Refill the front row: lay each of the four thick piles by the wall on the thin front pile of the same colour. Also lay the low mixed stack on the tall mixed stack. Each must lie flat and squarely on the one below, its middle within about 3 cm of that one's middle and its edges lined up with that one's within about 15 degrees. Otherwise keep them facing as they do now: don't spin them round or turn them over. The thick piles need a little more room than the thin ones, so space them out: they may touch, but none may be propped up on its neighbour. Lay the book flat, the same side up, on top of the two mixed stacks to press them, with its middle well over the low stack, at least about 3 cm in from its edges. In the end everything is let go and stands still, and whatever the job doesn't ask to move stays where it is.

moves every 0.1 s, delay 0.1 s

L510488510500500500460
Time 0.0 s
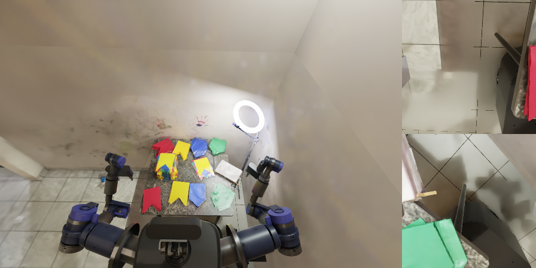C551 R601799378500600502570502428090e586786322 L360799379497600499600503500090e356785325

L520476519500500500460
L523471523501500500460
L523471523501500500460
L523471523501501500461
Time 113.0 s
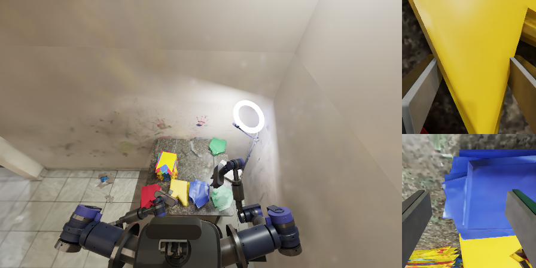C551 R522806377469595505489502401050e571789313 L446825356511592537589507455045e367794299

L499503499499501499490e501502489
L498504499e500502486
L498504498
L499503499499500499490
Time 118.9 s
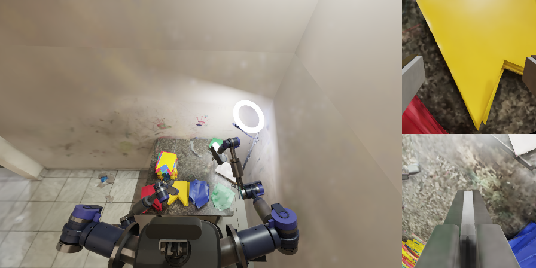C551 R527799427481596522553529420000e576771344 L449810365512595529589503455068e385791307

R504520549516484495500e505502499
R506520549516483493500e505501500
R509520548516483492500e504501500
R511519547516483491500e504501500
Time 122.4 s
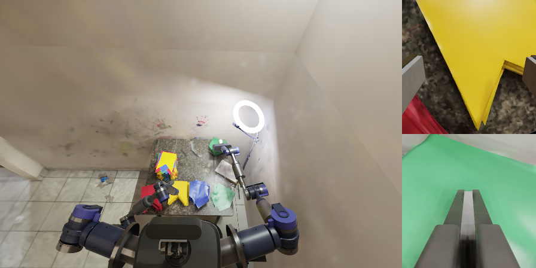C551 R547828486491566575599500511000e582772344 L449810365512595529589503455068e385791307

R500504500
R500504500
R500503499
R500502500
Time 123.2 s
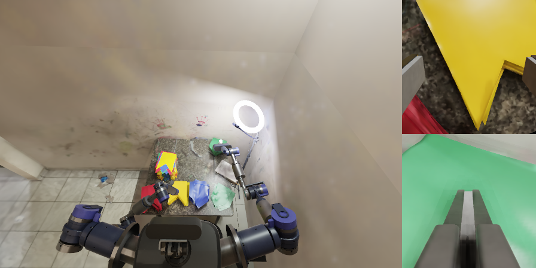C551 R547829487491565576599500511000e582772344 L449810365512595529589503455068e385791307

R500500500
R500500500
R500503499
hold
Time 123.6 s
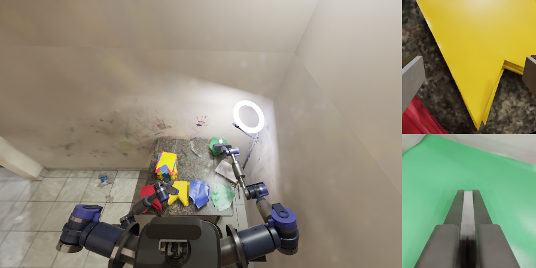C551 R547829487491565576599500511000e582772344 L449810365512595529589503455068e385791307

hold
R497503494
R495504489
R496505491
R495504491
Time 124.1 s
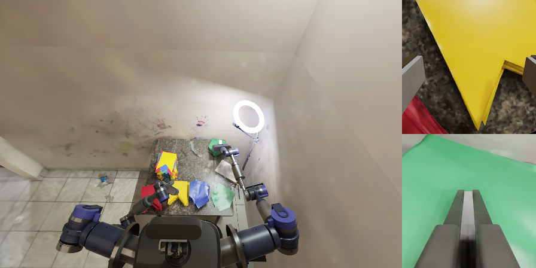C551 R546829485491564576599500512000e582774342 L449810365512595529589503455068e385791307

R493502488
R494503489
R494504489
R492503487
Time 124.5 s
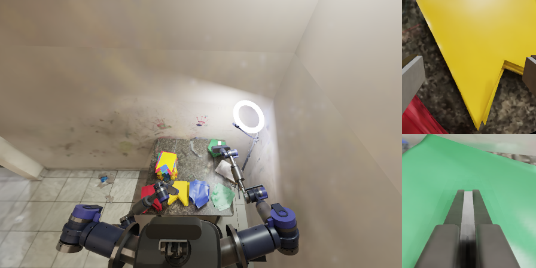C551 R544829482492564576599499512000e581776339 L449810365512595529589503455068e385791307

R493503489
R494503489
R493503487
R493503489
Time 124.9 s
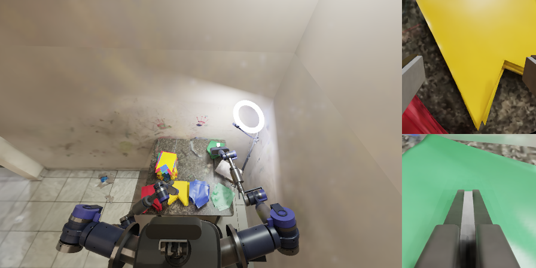C551 R541829477492564576599499512000e580778336 L449810365512595529589503455068e385791307

R493503489
R493503487
R494503489
R493503489
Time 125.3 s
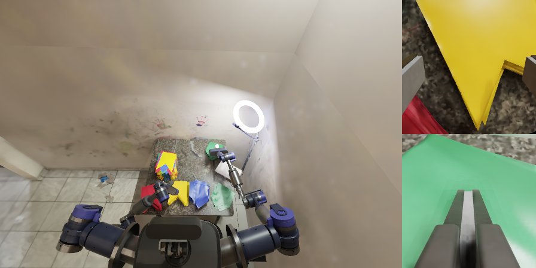C551 R538829473492564576599499512000e579781332 L449810365512595529589503455068e385791307

R492503487
R493503489
R494504489
R493503487
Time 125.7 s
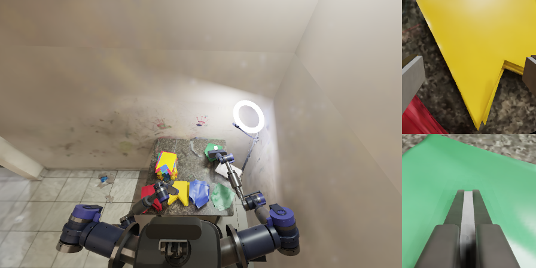C551 R535829469492564576599499512000e578782329 L449810365512595529589503455068e385791307

R493503488
R493503489
R493503487
R494503488
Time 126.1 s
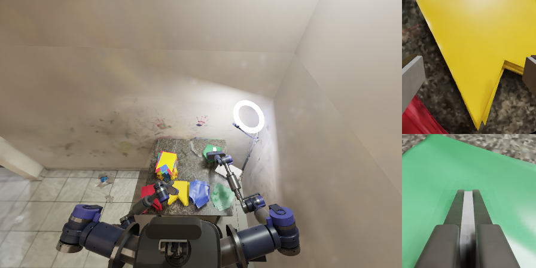C551 R532829465492564576599499512000e577784326 L449810365512595529589503455068e385791307

R494503489
R493503488
R493503489
R493503489
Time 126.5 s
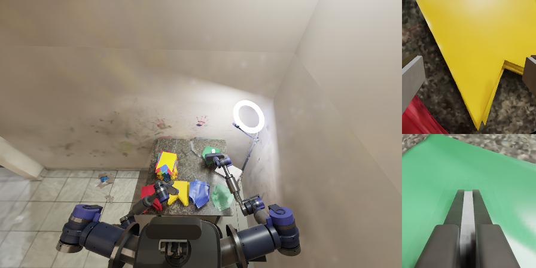C551 R528829460492564576599499512000e576786322 L449810365512595529589503455068e385791307

R492503487
R493504488
R494504489
R493503487
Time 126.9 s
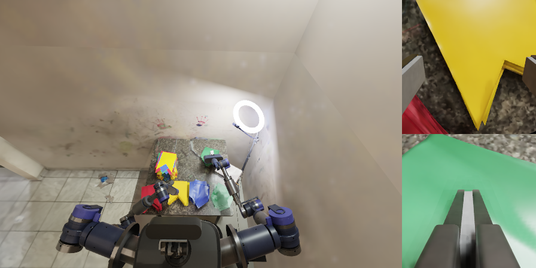C551 R525829456492564577599499512000e574787319 L449810365512595529589503455068e385791307

R493503488
R493503488
R493503487
R494503489
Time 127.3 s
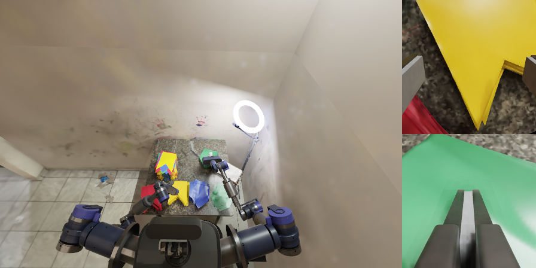C551 R522829452492564577599499512000e573788316 L449810365512595529589503455068e385791307

R494503489
R492503487
R493503489
R493504489
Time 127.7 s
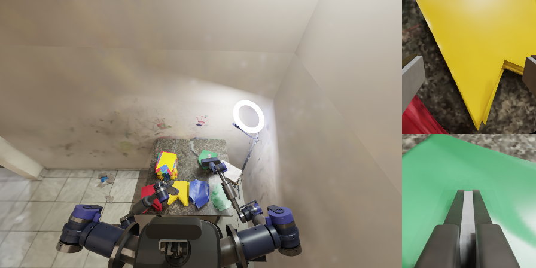C551 R519829448492564577599499512000e571789313 L449810365512595529589503455068e385791307

R493503487
R494503488
R494504489
R492503487
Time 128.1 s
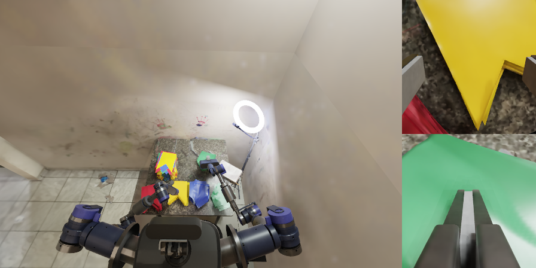C551 R516829444492564577599499512000e570790310 L449810365512595529589503455068e385791307

R493503488
R493503489
R493503488
R494503488
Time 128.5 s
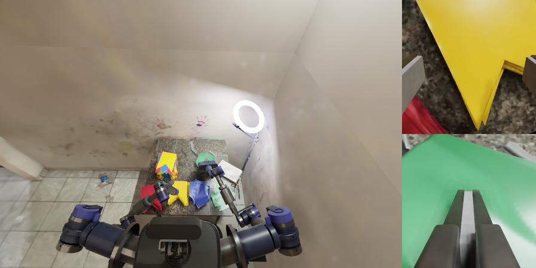C551 R513829440492564577599499512000e568790307 L449810365512595529589503455068e385791307

R493504488
R492504487
R493503489
R493503489e502501498
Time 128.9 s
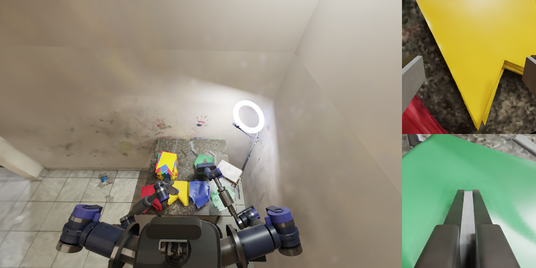C551 R510829436492564577599499512000e567791305 L449810365512595529589503455068e385791307

R492503487e503502497
R494503489
R493503490
R491504489
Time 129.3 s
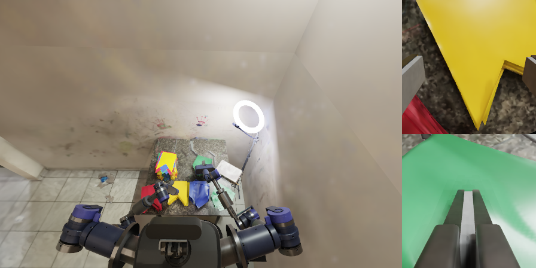C551 R507829432492564577599499512000e567791303 L449810365512595529589503455068e385791307

R492504490
R495496492
R496489494e503500505
R498485496e504500508
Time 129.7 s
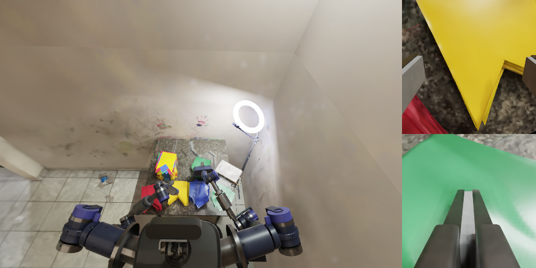C551 R503828427491566575599500512000e565791302 L449810365512595529589503455068e385791307

R500479500
R500479500
R500478500
R500487500
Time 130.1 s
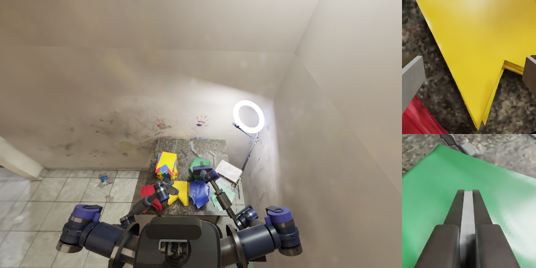C551 R503821426492566574599499512000e565791304 L449810365512595529589503455068e385791307

R500497500e503500504
Re504500504
hold
hold
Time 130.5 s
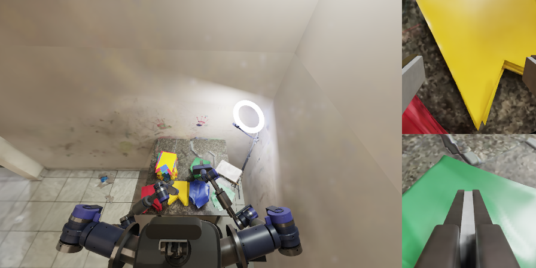C551 R502819426491566575599499512000e565791305 L449810365512595529589503455068e385791307

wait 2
R504499498496506499540
R509499495492513498540
R509497495491515498534
R509496496490516498512e478485523
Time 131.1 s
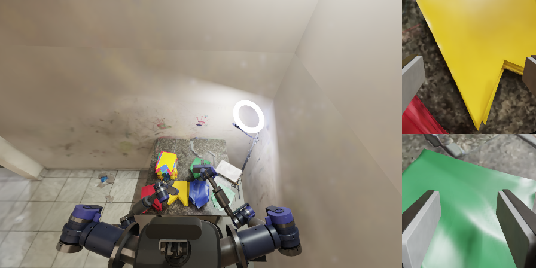C551 R506819425502572569600498499043e560788308 L449810365512595529589503455068e385791307

R509497496490516499500e484484527
R509496496491515499500
R509496495491515500500
R508496495491515501500
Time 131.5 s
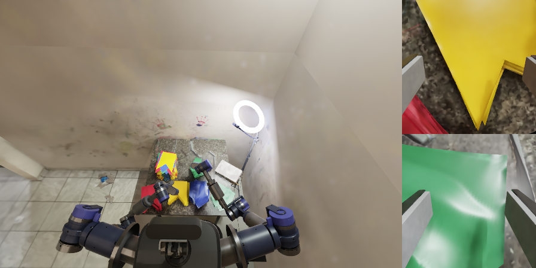C551 R510819423518581555597495475050e551781317 L449810365512595529589503455068e385791307

R508497494491515501500e493483526
R509496494491515502500e497483528
R508495495491515502500
R509497496491516503500
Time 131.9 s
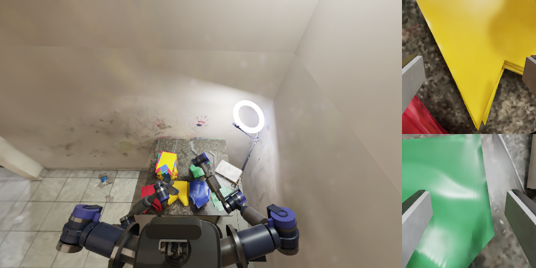C551 R514818419528590535587492451050e546773327 L449810365512595529589503455068e385791307

R508497495492515504500
R509497494492515504500e502485522
R508497494491515504500e505485523
R509496496492515504500
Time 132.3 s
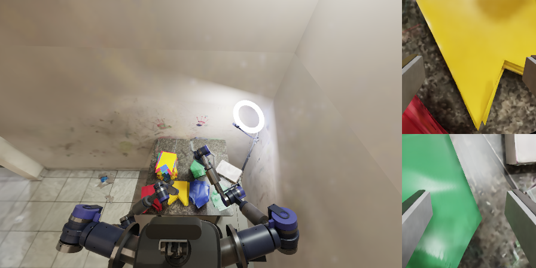C551 R517817416528595516574490433050e544766335 L449810365512595529589503455068e385791307

R509496495493516505500
R508497495493516506500
R508497496493515506500
R508498496493515506500
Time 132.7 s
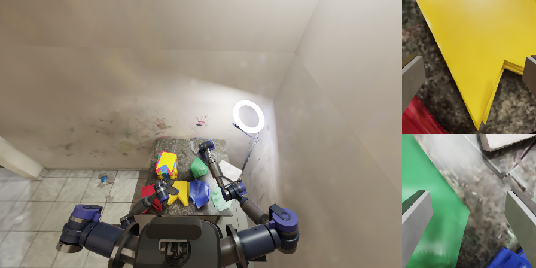C551 R521816414523597502559488420050e545762340 L449810365512595529589503455068e385791307

R507498497494516507500e512494514
R506498498494516507500e513496513
R508499500494515507500
R506499500495516507500
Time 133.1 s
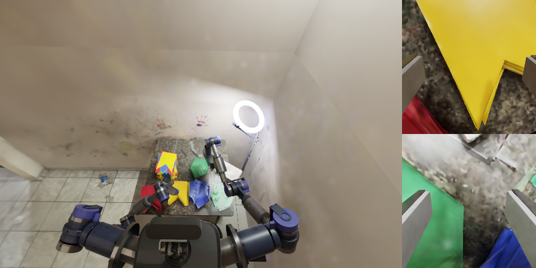C551 R523815412511599488539485409050e549759345 L449810365512595529589503455068e385791307

R505499501496516508500
R505499503496515508500
R504500505496516508500
R503501506497516509500
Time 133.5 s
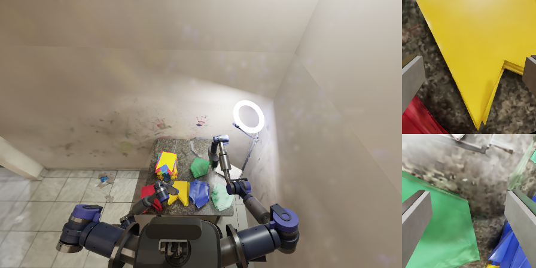C551 R525814414493598481515482403050e553758347 L449810365512595529589503455068e385791307

R503501507498513507500
R502502507498510505500
R501501507499509505500
R500500505499507504500
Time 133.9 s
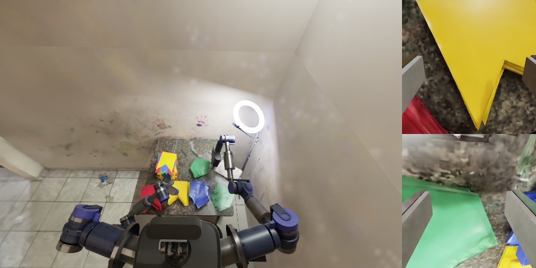C551 R526815416481596480502480402050e556759348 L449810365512595529589503455068e385791307

R500501504499506503500
R500501505500506503500
R500501505500505503500
R500501504499505503500
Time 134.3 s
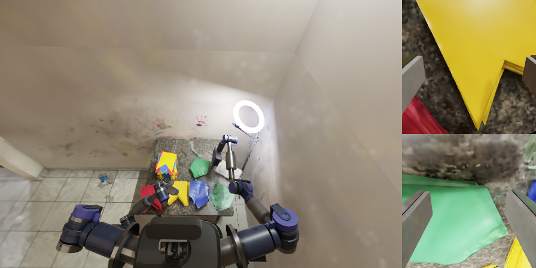C551 R526816418475595481494479402050e557759349 L449810365512595529589503455068e385791307

R501500504500505502500
R501500503500504502500
R500501502500503502500
R500501503500503502500
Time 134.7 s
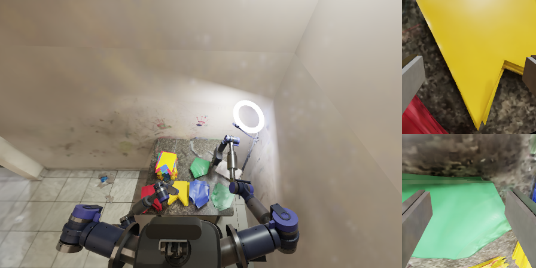C551 R526816419470594483488478403050e558759348 L449810365512595529589503455068e385791307

R500500502500503502500
R500500502500503501500
R500501503500503501500e506502501
R500501502500502502500e506502501
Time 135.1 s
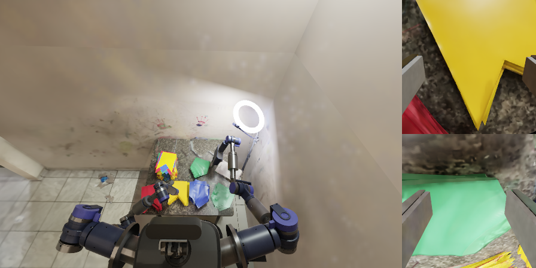C551 R526816421466593485483478404050e558760348 L449810365512595529589503455068e385791307

R502500502500503501500
R500500502500503501500
R500500503500502502500
R501501503500503502500
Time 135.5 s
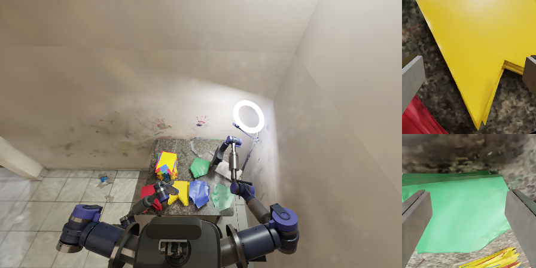C551 R526816422464592486481478404050e560761348 L449810365512595529589503455068e385791307

R500501502500503501500
R500500502500503501500
R500500502
hold
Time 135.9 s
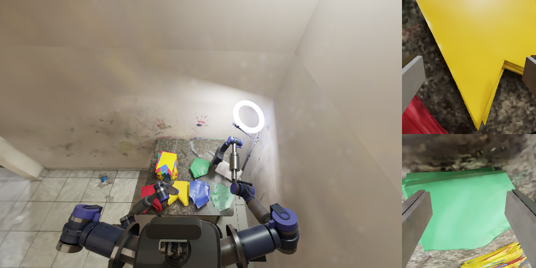C551 R526816423462592487477477405050e560761348 L449810365512595529589503455068e385791307

hold
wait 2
L502501503e500499502
L509503513500500499500e502497509
L517506527500499498500e504494517
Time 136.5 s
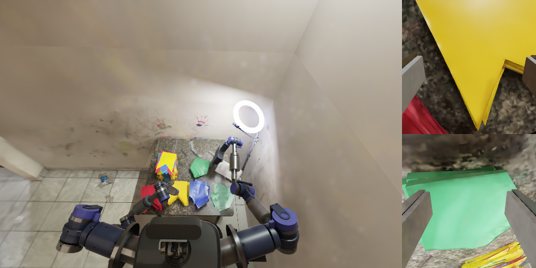C551 R526816423462592487477477405050e560761347 L450811366511595528589503455068e385791308

L523509539501499497500e506491525
L528510549501498496500e508488531
L530509556501496495500e510484536
L529508561500495495500e511480538
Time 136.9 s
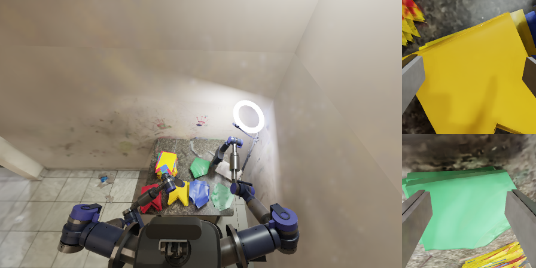C551 R526816423462592487477477405050e560761347 L463816387516594529591497458068e389785321

L527505565500494494500e511477540
L524502566500493492500e510475538
L521499564500493491500e510475535
L517496560500492492500e509474532
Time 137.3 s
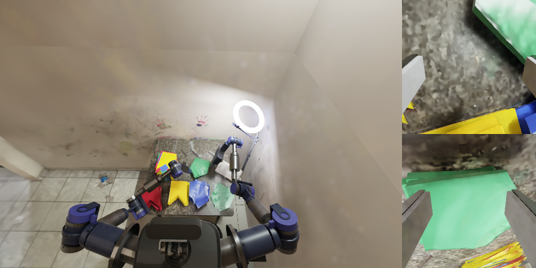C551 R526816423462592487477477405050e560761347 L474818414524592530593487467068e393776336

L513494553500492492500e508475529
L510492544500494493500e506479522
L506493533499495495500e506483516
L503495519500497497500e503490509
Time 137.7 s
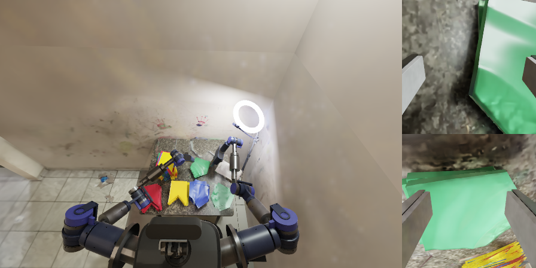C551 R526816423462592487477477405050e560761347 L478816432529590532594478475068e396768346

L501498507e500497503
hold
hold
hold
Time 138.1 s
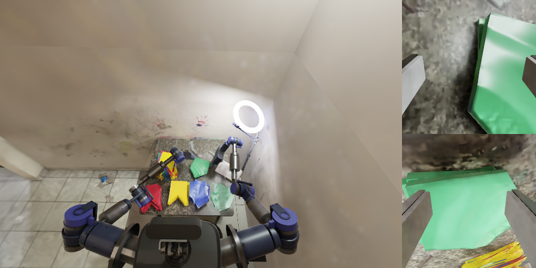C551 R526816423462592487477477405050e560761347 L479815435531589533594476477068e397766348

hold
L500499500500500499460
L500500500500500500460
L500500500500500500460
L500499500500500500468
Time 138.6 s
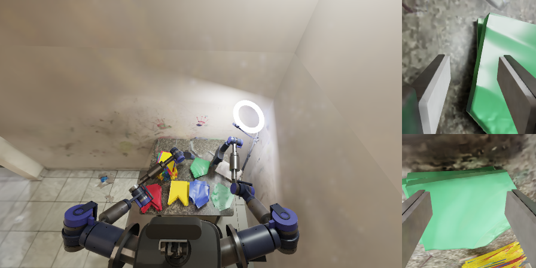C551 R526816423462592487477477405050e560761347 L479815435531589533594476477025e397766348

L500500500500500500484
hold
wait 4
R500502497500501500500 L500503499
R499505495500503500500 L500505498500502500500
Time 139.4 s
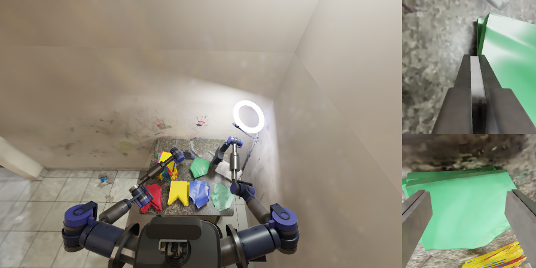C551 R526816423462592488477477405050e560762347 L479815435531589533594476477000e397766348

R498506494 L500505498
R498506494500502500500 L500506498500502500500
R498507494500502500500 L500507499500503500500e492498504
R499507495500502500500 L499507499e491498505
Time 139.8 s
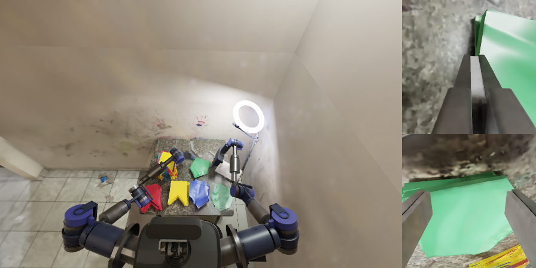C551 R527819420462592489473478407050e559765344 L480818434533589531593475473000e396767347

R499507497 L499508499500501500500
R499508497 L500508499
R499508498 L499508500
R500509499 L499509500
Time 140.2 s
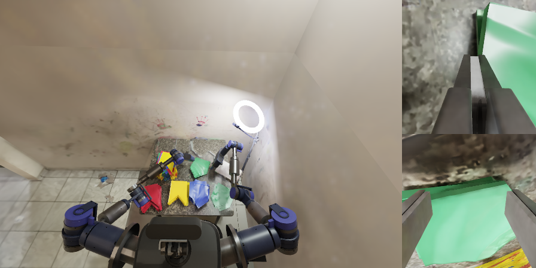C551 R527822419462592490471478407050e559767342 L479821434533589531593475473000e394767348

R500509500 L500509499
R500508500 L500509499
R500508500 L500509500e496498503
R500508500 L500508500e495497504
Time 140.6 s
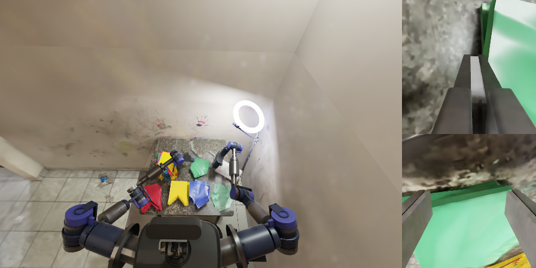C551 R526826419462592490471478407050e559767341 L480825433533589531593475472000e393767347

R500505499 L499505501
R500504500 L500504500
R500506500 L500506500
R500506500 L500505500
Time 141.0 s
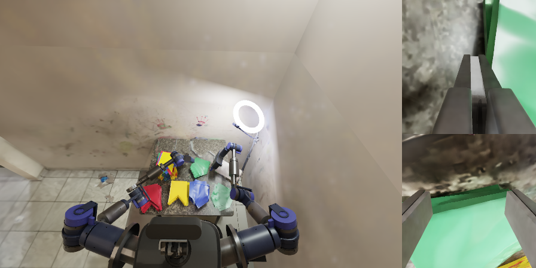C551 R526828419461592490471478407050e559768341 L479827434533589531593475472000e392767348

R500505500 L500505500
R500504500 L500505500
R500504500 L500505499
R500504500 L500504499
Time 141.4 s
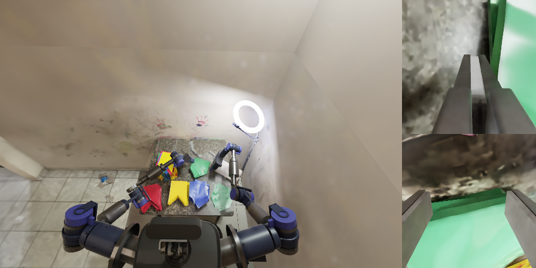C551 R525830419461592490471478407050e560768341 L479829434533589531593475473000e392767348

R500504500 L500504500e496497504
R500503500e505502500 L500503500e496496505
R500503500e505502500 L499503501
R501503500 L500502501
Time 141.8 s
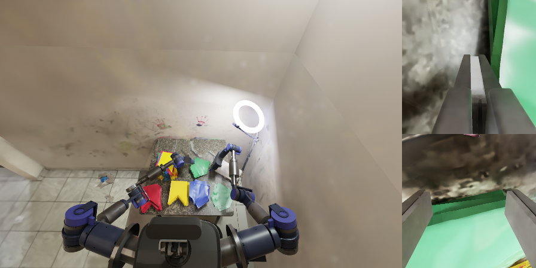C551 R525831419461591490472478407050e561768341 L479831433533589531593475472000e391767348

R501502500 L500502500
R500502500 L500503500
R500502500
R500502500 L500501500
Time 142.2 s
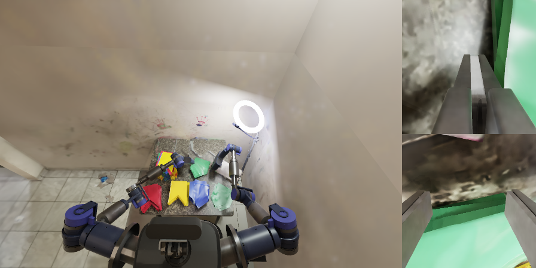C551 R525832419461592490471478407050e561769341 L479832434533589531593475472000e391767348

R500502500 L500502500
R500502500 L500503500
R500503500 L500502500
R500503499 L500502500
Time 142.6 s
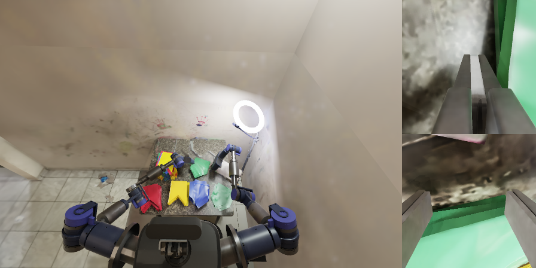C551 R525833419461592490471478407050e561769340 L479832434533589531593475473000e391767348

R500502499 L500502500
R500502500 L500502500e496497504
L500502500e496497504
L499502500
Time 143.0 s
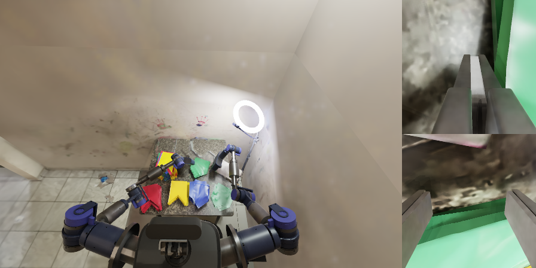C551 R525834419461592490471478407050e561769340 L480834433533589531593475472000e391767348

hold
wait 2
R499500501 L501500499
R498500501
R498500500 L502500500
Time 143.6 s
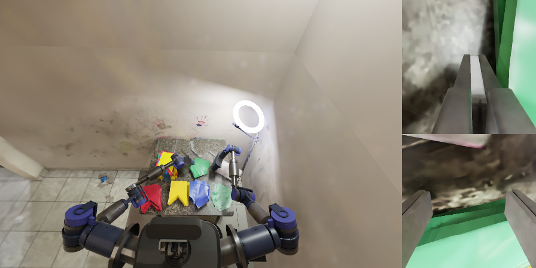C551 R525835419461592490471477407050e561769340 L480834433533589531593475472000e391767348

R498500501 L503499499
R498500501 L503499499
R498500501 L502500499
R497500500 L503499499
